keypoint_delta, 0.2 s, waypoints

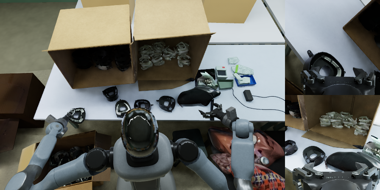R 394 1043 540, -38 57 73, 88 -3 48, 103. L -571 1202 580, -3 69 72, 64 -54 54, 87. Camera 1303, -2 85 52, 100 2 0

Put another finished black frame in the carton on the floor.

L513505464497469516515500514
